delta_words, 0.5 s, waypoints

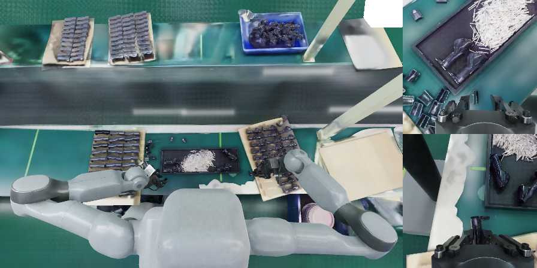R 268 1216 195, -41 91 -6, -12 1 99, 17. L -224 1219 168, 25 95 16, 73 -8 -68, 38. Camera 1285, -1 94 33, 100 1 0

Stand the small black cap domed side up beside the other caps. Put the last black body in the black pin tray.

R left 101 away 25 cw 1 close 17 L left 13 down 6 away 10 tipaway 2 cw 31 tipright 8 open 1
